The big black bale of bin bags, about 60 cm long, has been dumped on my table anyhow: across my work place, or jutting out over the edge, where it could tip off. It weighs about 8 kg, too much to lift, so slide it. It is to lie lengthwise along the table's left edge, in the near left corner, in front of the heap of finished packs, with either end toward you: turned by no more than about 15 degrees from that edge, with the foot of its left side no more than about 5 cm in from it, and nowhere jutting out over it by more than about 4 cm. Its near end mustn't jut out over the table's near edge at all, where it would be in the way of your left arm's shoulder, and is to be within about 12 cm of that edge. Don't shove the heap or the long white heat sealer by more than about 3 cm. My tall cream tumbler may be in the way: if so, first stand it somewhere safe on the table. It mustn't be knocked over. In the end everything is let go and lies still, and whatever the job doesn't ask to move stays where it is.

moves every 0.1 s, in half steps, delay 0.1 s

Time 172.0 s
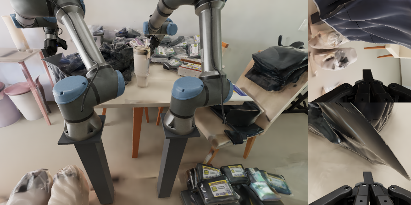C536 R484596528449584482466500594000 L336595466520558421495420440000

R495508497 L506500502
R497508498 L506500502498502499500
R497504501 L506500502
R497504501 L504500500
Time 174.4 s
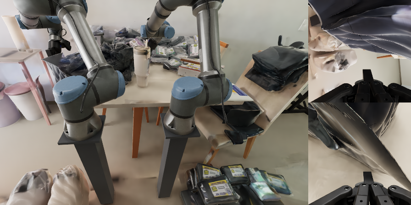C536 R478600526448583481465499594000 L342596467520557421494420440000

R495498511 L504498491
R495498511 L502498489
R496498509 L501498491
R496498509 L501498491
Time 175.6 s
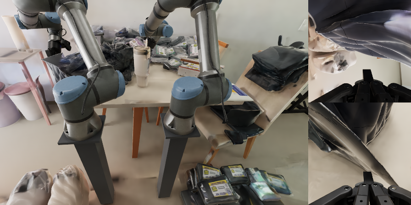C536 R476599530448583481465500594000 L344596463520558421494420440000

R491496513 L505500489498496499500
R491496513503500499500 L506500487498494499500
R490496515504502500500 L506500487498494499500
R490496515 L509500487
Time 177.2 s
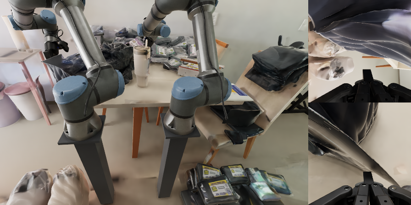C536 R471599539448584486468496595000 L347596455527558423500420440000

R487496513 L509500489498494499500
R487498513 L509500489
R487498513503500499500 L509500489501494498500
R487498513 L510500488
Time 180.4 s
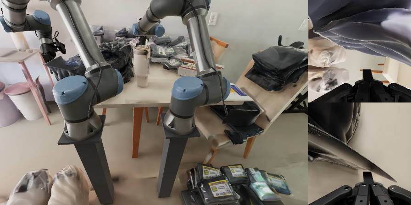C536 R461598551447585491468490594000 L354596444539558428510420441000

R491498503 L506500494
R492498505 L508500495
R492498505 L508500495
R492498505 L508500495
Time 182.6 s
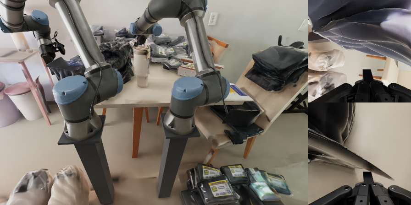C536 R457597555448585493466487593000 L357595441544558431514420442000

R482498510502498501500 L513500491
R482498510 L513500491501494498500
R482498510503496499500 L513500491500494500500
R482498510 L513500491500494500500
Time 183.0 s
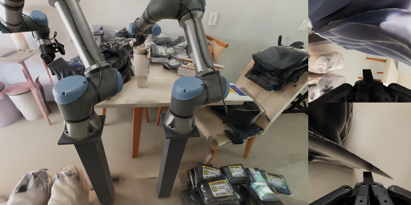C536 R455597557448585493466487593000 L359595439546558433515420442000

R482500510 L512500493498494499500
R483500508502498501500 L513500494
R481500507 L513500494499494497500
R481498507503496499500 L514500493
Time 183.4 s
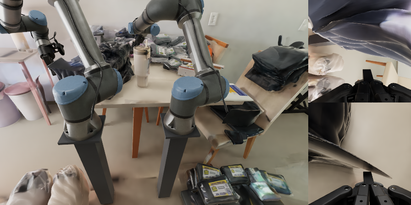C536 R453597559449585493465486592000 L360595438548558434517420443000

R480498509 L514500493501494498500
R480498509 L514500493
R480500509502498501500 L514502493498494499500
R481500507 L512500493
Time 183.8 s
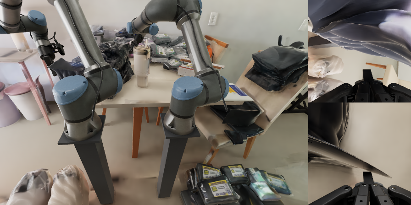C536 R450597560449586494463485592000 L362595437550558435518420443000

R481500507503496499500 L512500493498494499500
R481498507 L513500494
R481500507 L513500494500494500500
R481500507502498501500 L513500494
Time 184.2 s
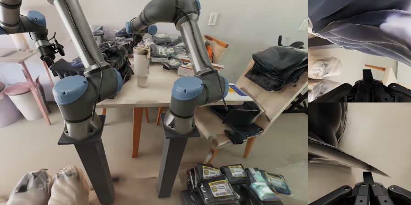C536 R448597562450586494462484591000 L363595435551557436520420444000

R478500508503496499500 L513500494501494498500
R480498506 L513500494499494497500
R480498506 L513500494499494497500
R480500506502496501500 L513500494498494499500
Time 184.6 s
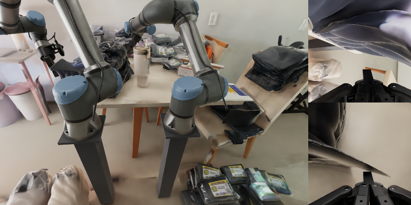C536 R446597563450587494461483590000 L365595434553558438521420444000

R480500506 L514500493
R480500506 L513500494500494500500
R480500506503496499500 L513500494
R480500506 L513500494501494498500
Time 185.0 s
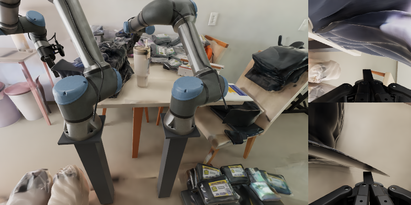C536 R444597565450586494460483590000 L367595433555558439523420445000

R480500506 L513500494
R481500504500496500500 L513500494499494497500
R481500504 L513500494
R481500504503494499500 L513500494498494499500
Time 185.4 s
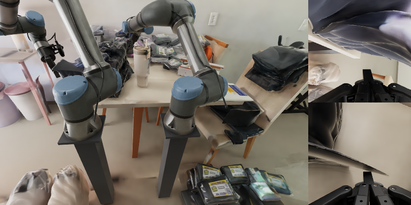C536 R441597566451587494458482589000 L368595432557558441524420445000

R478500505 L515500495
R478500505 L514500497500494500500
R478500505500496500500 L514500497
R479500503 L512500496500494500500
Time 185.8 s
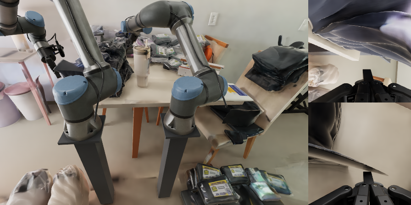C536 R439597567451587495456481588000 L370595431558557442526420446000

R479500503503494499500 L513502494500494500500
R479500503 L513502494501494498500
R478500505503494499500 L515500495499494497500
R478500505 L515500495
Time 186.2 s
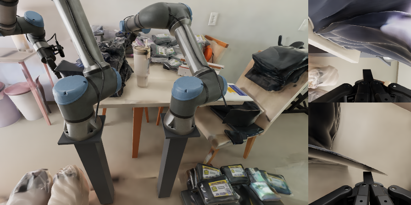C536 R437597568452588495454480587000 L372596430559558444528420447000

R477500502 L515500495498494499500
R478500500500496500500 L515500495
R483500501 L511500498
R483500501 L513500499501496498500
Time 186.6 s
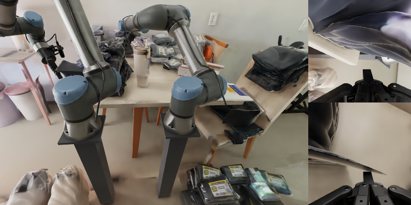C536 R434597569452588494453480586000 L373595429561558445529420448000

R483500501501496498500 L512500500
R483500501 L513500499
R484500499 L510500499499496497500
R484500499502496501500 L511500498
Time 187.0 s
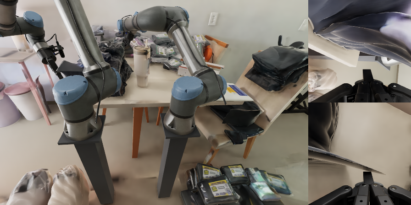C536 R433597570453588494451480585000 L374595429561558446530420448000

R484500499 L510500499
R486500500 L511500498
R487500499 L510500499500498500500
R487502499 L510500499
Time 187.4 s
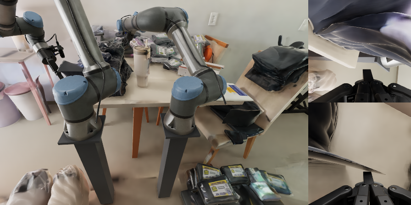C536 R431597570453588494450479584000 L375595428562558447530420448000

R487502499 L509500501498496499500
R487502499500496500500 L509500501
R487500499 L510500499
R488500497 L509502501
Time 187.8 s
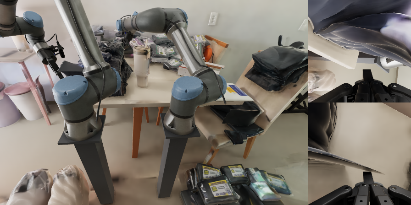C536 R431597571454588494449479584000 L376595428563558448531420449000

R488500497 L510502499501498498500
R487500499 L509500501
R485500497 L510500499501496498500
R487500499500496500500 L509500501
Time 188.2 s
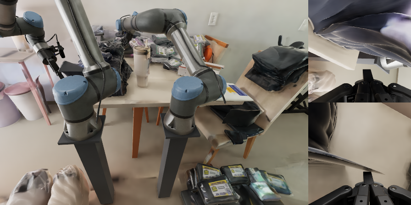C536 R430597571454588493449479583000 L376595428563558448531420449000

R487500499 L509500501
R487500499 L507500500
R488500497 L507500500
R491500496 L506500502
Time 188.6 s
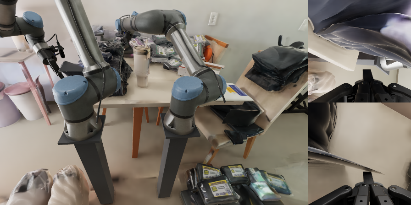C536 R429597571454589493448480583000 L377595428563558449532420449000

R491502496 L506500502
R491502496 L504500500
R491500496 L504500500
R492500495 L504500500
R493502496 L504500500
R493502496 L504500500
R493500496 L504500500
R492500495 L504500500
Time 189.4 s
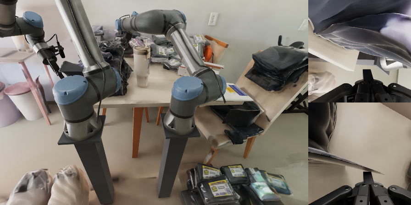C536 R429597571454589493448479583000 L377595428564558449532420449000

R499494494 L494496498
R504488493 L483490496
R511480490 L474486495
R512480493 L474490495
R522458484503500499500 L467472496
R532438473506500499500 L457452493
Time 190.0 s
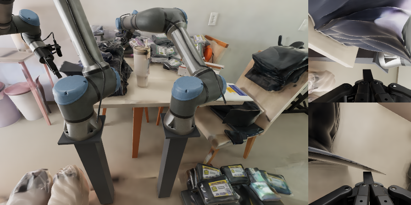C536 R430594570454588492447480582000 L374593427564558449532420449000

R546406465 L448426495
R553398470500500500500 L450416496
R556396472497500501540 L455410500500500500540
R552400471497500501540 L458414499500500500540
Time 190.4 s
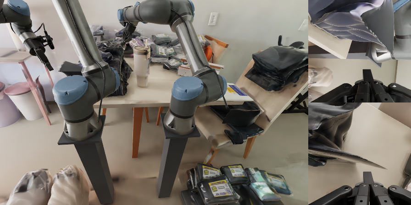C536 R438579564454589494447479582000 L365580427564557449531420449001

R542412475500500500540 L465426499500500500540
R537426479500500500540 L469438499500500500540
R524458489500500500540 L482464498500500500540
R512480496500500500540 L491484499500500500540
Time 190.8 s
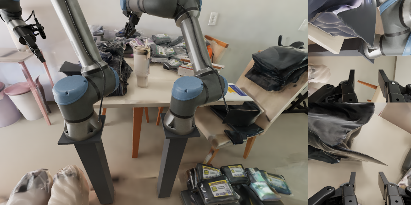C536 R445564560454589493447479582042 L360568427565558450532420449044

R503498499500500500539 L498500496498502499538
R502498501500500500527 L499500497498502499526
R502500501500500500515 L499500497498502499514
L498502499
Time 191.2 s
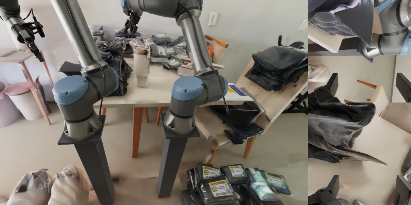C536 R445563559454589493447479582085 L359567427565557450531420449086

hold
hold
hold
hold
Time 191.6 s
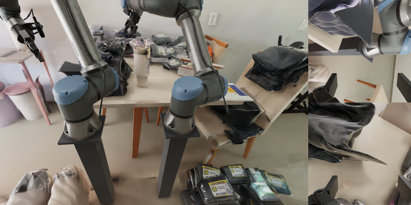C536 R446563559454589493447479582087 L359567427565557449531420449087

hold
hold
hold
hold
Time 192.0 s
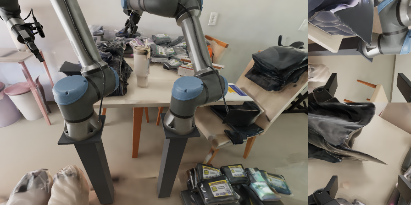C536 R446563559454589493447479582087 L359567427565557449531420449087

hold
hold
hold
hold
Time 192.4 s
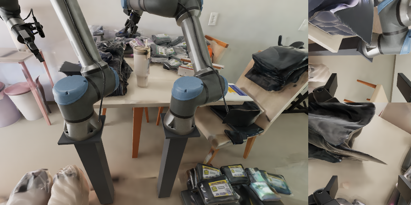C536 R446563559454589493447479582087 L359567427565557449531420449087

done
